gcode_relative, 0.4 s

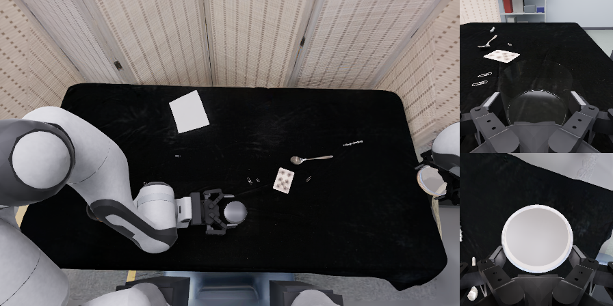R 358 -542 205, 0 0 -100, -95 -31 0, 82. L 295 -7 27, 15 -93 -34, -99 -15 -2, 85. Camera 133 -9 861, 41 2 -91, 4 -100 -1

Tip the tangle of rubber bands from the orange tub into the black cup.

T1 G91 G1 X0.0 Y0.0 Z0.0 A0.0 B0.0 C0.0 S42.0
T2 G91 G1 X-0.9 Y10.8 Z67.0 A0.1 B0.0 C0.1 S40.7
